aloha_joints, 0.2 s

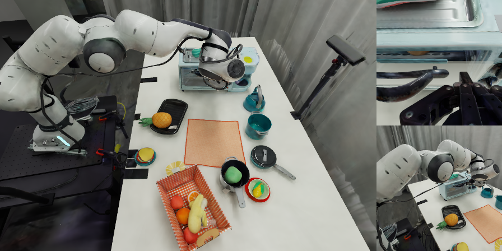R joints -3 57 5 -64 53 119 74, 799 162 159, 15 74 -66, 98 -21 -2, 0. Camera 463 -626 793, 12 60 -79, 98 -20 -1
[-0.052, 0.999, 0.081, -1.114, 0.926, 2.079, 1.284, 0.00]

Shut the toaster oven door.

[-0.038, 1.010, 0.094, -1.095, 0.944, 2.106, 1.293, 0.00]
